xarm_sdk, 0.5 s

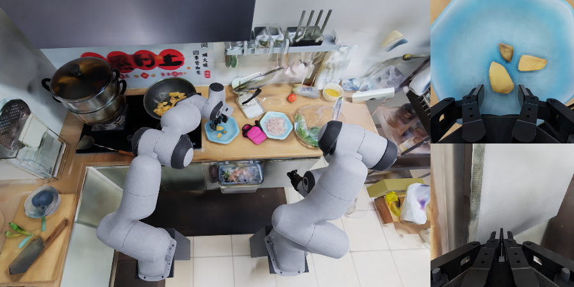R 352 -425 270, 68 17 -71, -69 -17 -70, 2. L 644 -8 387, -2 1 -100, -87 50 2, 48. Camera -85 6 1531, 47 0 -88, -3 -100 -2
right.set_servo_cartesian([351.8, -424.7, 269.5, -135.2, 0.1, -75.9])
right.set_gripper_position(16)
left.set_servo_cartesian([643.9, -8.1, 386.9, 179.0, 0.0, -119.9])
left.set_gripper_position(476)

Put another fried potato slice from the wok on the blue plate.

right.set_servo_cartesian([352.1, -424.6, 269.5, -135.2, 0.1, -75.9])
right.set_gripper_position(0)
left.set_servo_cartesian([649.7, -14.0, 395.7, 180.0, -0.3, -119.9])
